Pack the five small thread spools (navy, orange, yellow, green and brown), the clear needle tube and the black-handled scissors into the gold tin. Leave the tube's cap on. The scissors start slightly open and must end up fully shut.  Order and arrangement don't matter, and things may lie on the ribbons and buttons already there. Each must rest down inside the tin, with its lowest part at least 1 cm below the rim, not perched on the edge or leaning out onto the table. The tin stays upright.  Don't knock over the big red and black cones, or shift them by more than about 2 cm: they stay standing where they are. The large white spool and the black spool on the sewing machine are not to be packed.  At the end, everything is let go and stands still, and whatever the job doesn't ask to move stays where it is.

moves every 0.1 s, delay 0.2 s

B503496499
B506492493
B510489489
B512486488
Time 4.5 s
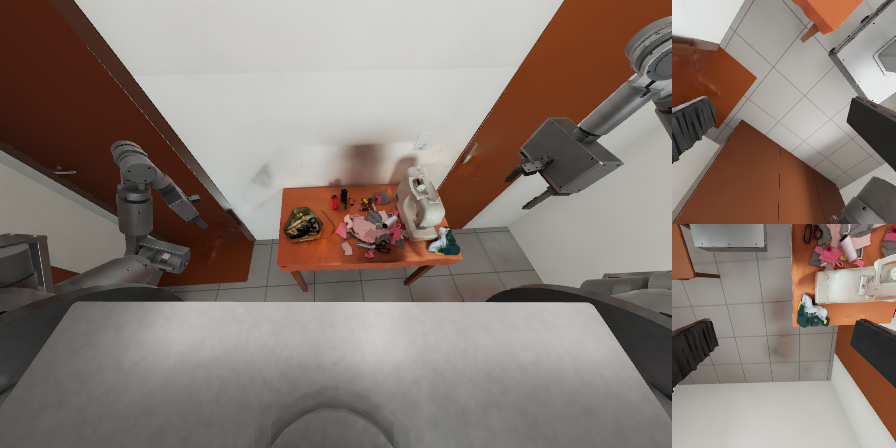C558 R632603342501600499498501600096e700561319 L365656350499600499572500430096e344643310 E500558

B514484485
B514483484
B514483483
B514483483
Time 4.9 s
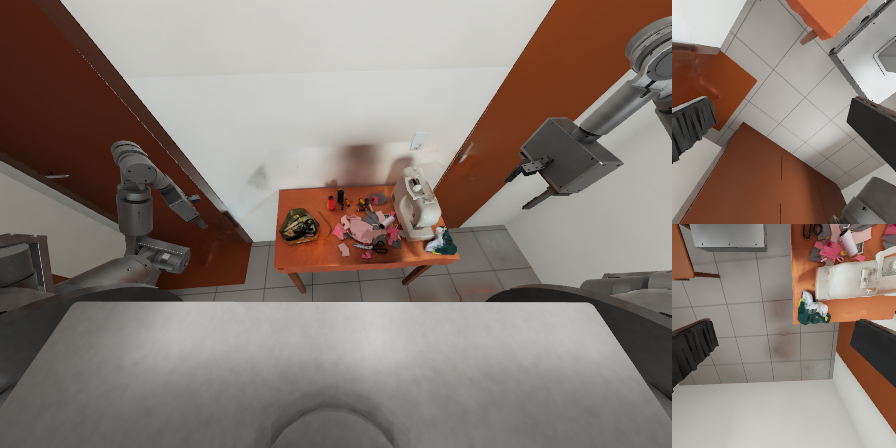C558 R633605340501600499501501600096e700562315 L366658354499600499570500429096e344645313 E500558

B514483483
B514483483
B514484483
B515484483
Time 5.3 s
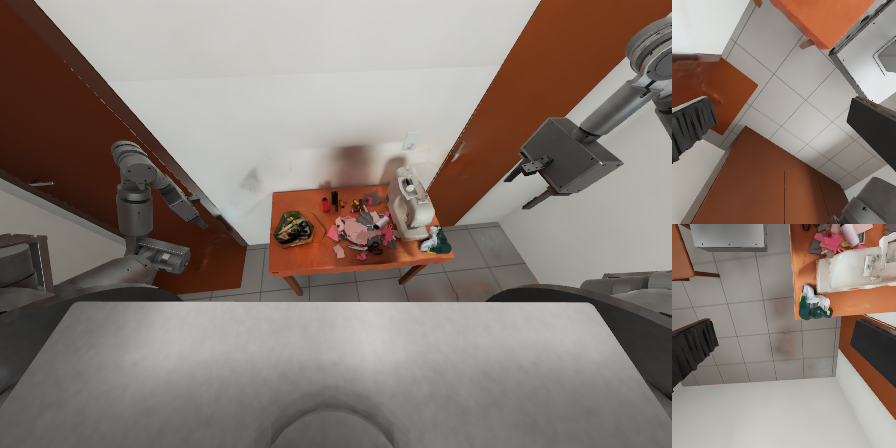C558 R631603340501600499501501600096e698560315 L365655354499600499570500429096e343642313 E500558

B515484483
B515483483
B514483483
B514483483
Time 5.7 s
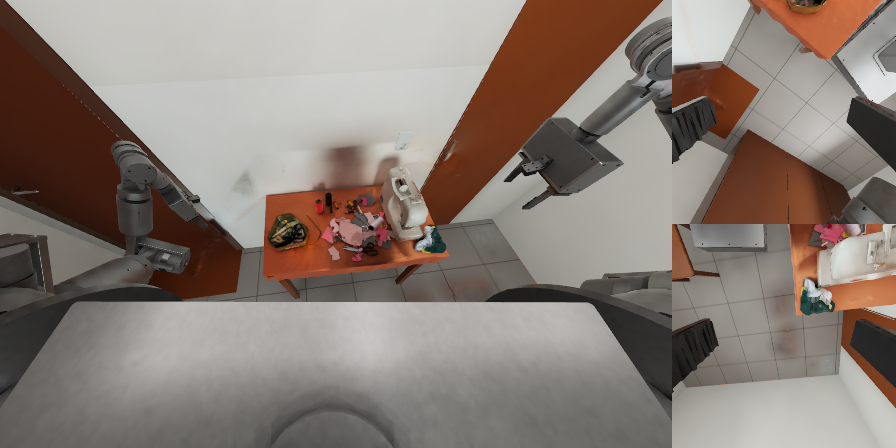C558 R632604341501600499501501600096e699561317 L365656356499600499570500429096e343644315 E500558

B514483483
B514483483
B514484483
B515484483
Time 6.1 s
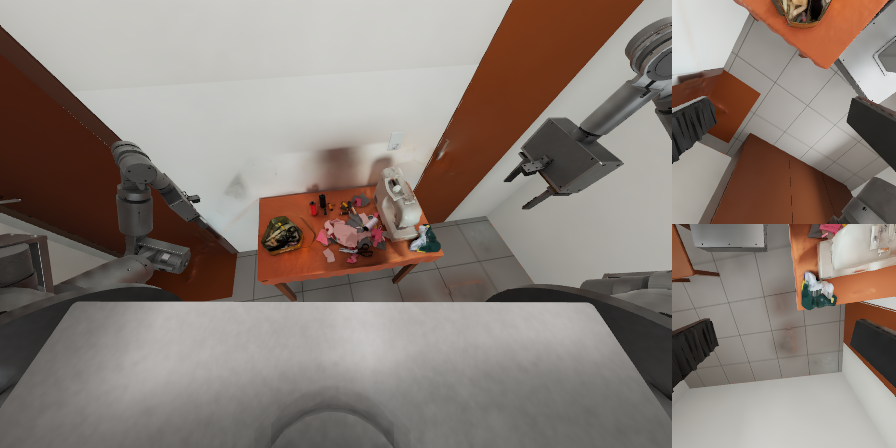C558 R636606338501600499502501600096e703563312 L370658357499600499569500428096e347645316 E500558

B515484483
B515484483
B514483483
B514483483
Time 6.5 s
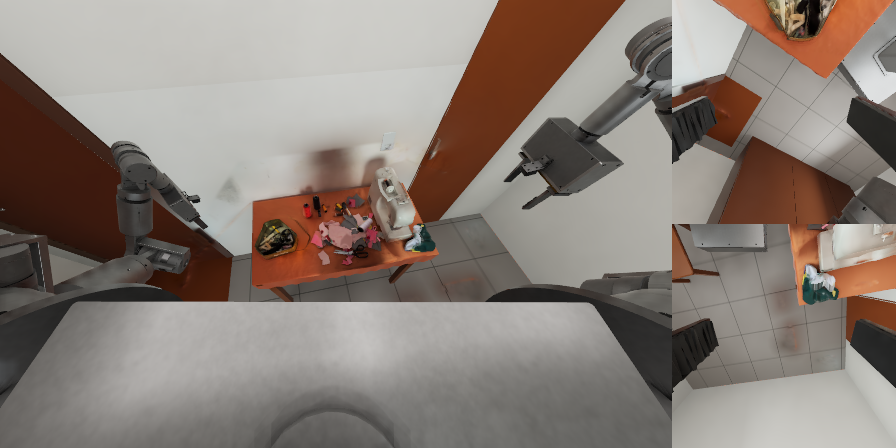C557 R631605342501600499500501600096e698562318 L364658355499600499571500429096e342645314 E500558

B514483483
B514483483
B515483483
B515484483
